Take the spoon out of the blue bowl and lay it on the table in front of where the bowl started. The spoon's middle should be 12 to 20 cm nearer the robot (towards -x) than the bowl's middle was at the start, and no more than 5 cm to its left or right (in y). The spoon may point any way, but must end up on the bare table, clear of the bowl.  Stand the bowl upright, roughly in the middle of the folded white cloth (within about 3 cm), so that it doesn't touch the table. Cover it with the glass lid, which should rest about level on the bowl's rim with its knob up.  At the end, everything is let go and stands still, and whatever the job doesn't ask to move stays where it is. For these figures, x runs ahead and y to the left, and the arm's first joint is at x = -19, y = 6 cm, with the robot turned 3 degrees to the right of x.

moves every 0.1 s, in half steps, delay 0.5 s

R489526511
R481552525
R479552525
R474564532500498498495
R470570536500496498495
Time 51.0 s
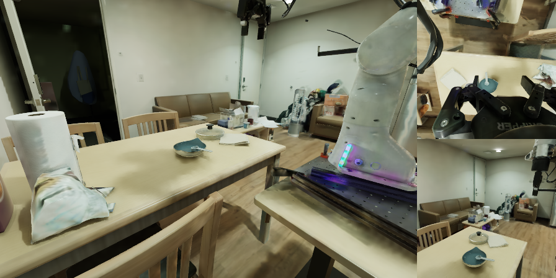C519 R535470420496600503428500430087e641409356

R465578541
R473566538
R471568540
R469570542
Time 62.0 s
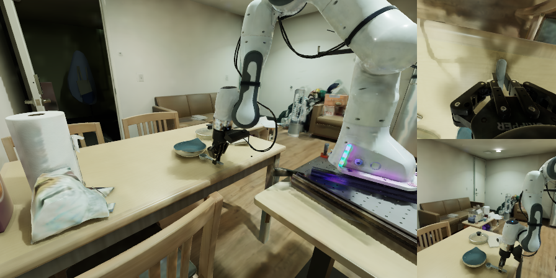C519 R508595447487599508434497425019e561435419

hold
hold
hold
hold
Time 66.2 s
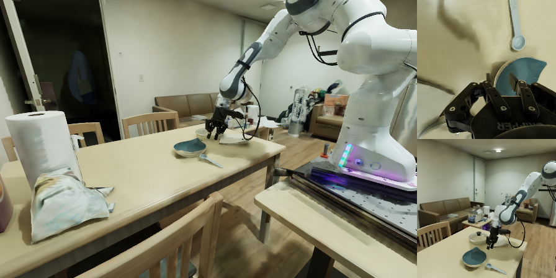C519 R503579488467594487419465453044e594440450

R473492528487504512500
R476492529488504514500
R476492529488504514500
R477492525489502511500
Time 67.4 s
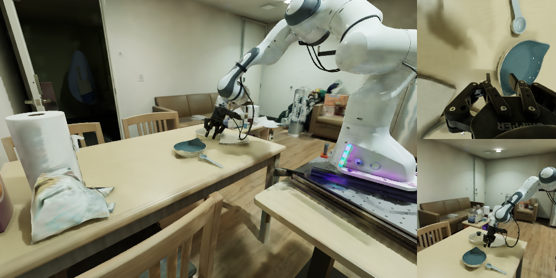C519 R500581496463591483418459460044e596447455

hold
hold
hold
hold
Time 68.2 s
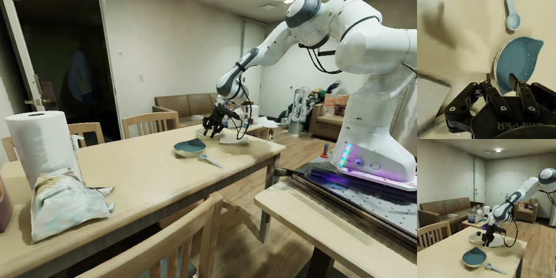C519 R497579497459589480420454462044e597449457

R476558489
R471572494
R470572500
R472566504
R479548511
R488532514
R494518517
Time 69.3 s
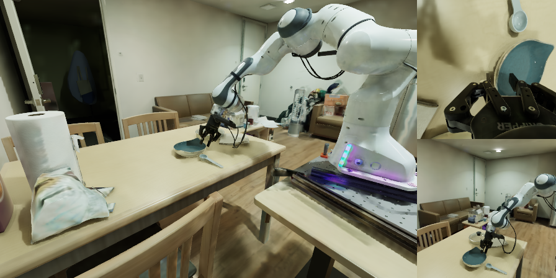C519 R492591492459589478420454462044e592457458

R501510510506500499468
R501510508504500499477
R501506506504500499486
R498502502502500500494
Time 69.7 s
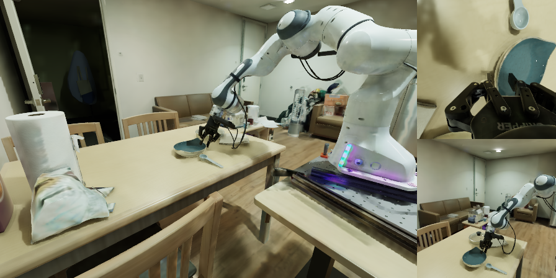C519 R491591493459588478420453462036e591459458

R498502502502500500495
R500502502502500500495
hold
hold
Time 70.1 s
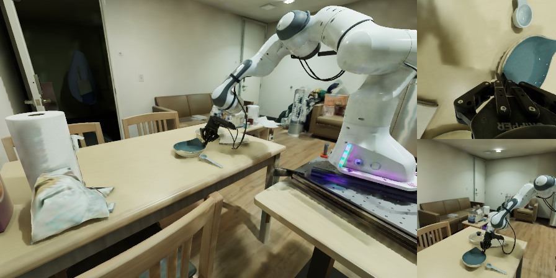C519 R492592494459589479420454462005e591459458

hold
hold
R502472502
R502442502
R520406512
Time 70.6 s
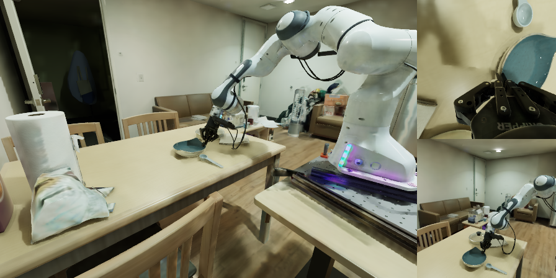C519 R491592494459589479420454461005e591459458

R539372521
R566380528494500499495
R588402527490500497495
R602432525488500498495
R579454506488498500495
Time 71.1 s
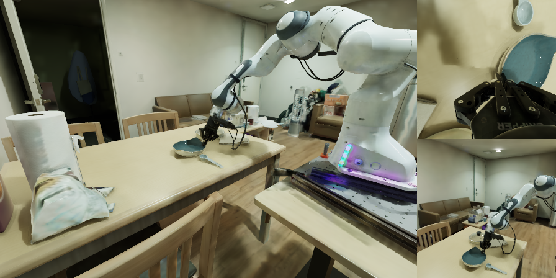C519 R491591495459589481420455460005e591458458

R571464503488498502495
R567464503486496502495
R572460511486496502495
R558458509488496504495
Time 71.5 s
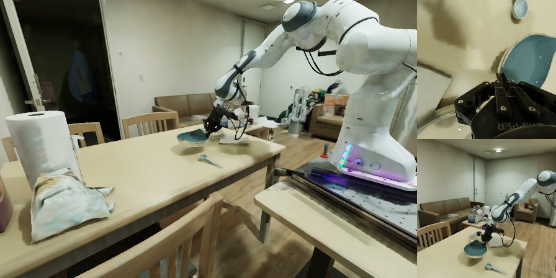C519 R500580506460590483419457461005e597451457

R561456516488498504495
R561454522488498504495
R568454528488498504495
R553456519488496504495
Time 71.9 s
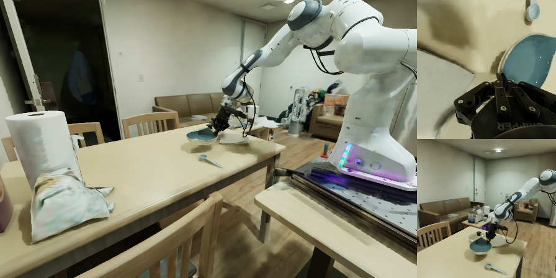C519 R511581510461590481418457462005e603450458

R557458523489496506495
R562460524489496506495
R569462531489498506495
R553462523489498506495
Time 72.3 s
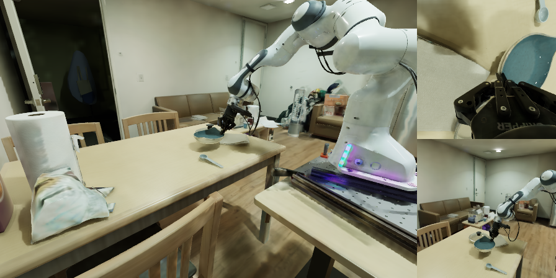C519 R521581516462590480418457463005e608450459

R554464525487498506495
R552464528487498508495
R559466533487498508495
R544468525487500510495
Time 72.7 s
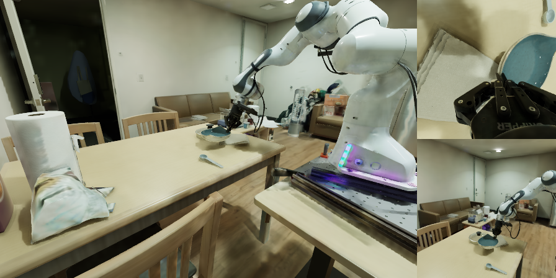C519 R532580522463590479418457462005e612450460

R546470528487500510495
R550470530487498510495
R555470535487498510495
R542468527487498512495
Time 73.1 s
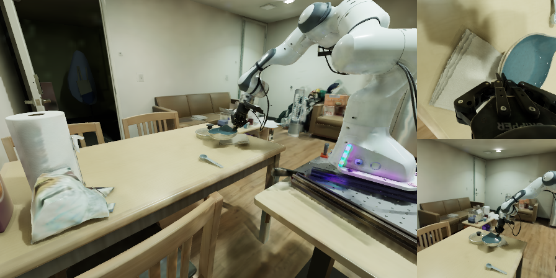C519 R542579528464591478417458463005e616451460

R535476524489500511495
R527482519489500511495
R522486515489498511495
R518486512489498511495
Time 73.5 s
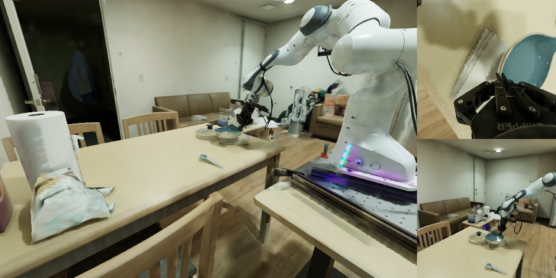C519 R552579535465591476417458464005e619453461

R507480507489498511495
R500482500489498511495
R493484495491498511495
R491486493491498511495
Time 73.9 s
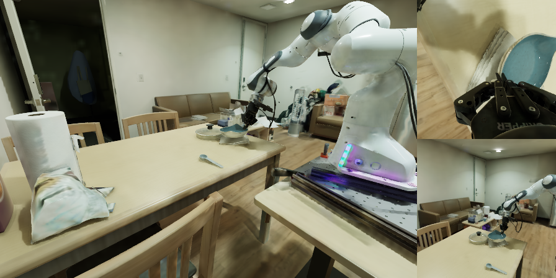C519 R560581539465590475416458465005e621456462

R489488491491498511495
R489488493491498511495
R489488493493498509495
R489484495493498509495
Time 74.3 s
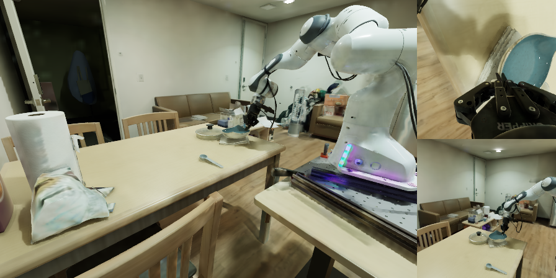C519 R562583541465590474416458465005e621460463

R489478495493498509495
R489472495493498509495
R489470495493498509495
R491470493493498509495
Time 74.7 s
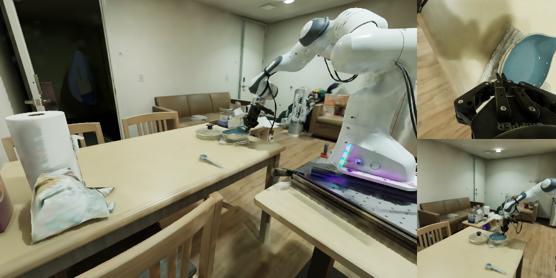C519 R562586541464590474417457465005e621462464

R491470493493498509495
R489472493493500509495
R491476493495500507495
R493482495
